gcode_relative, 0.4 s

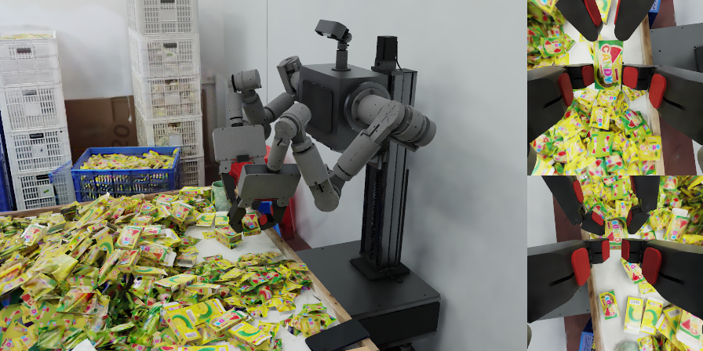R 373 67 143, 4 46 -89, 99 -15 -3, 29. L 369 127 101, 4 -48 -88, -99 11 -11, 28. Camera 903 1675 883, -32 -88 -34, -94 34 0

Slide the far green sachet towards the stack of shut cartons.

T1 G91 G1 X36.1 Y14.5 Z-0.2 A0.5 B-9.7 C13.6 S98.1
T2 G91 G1 X35.7 Y94.7 Z25.6 A7.1 B-1.6 C7.8 S17.5
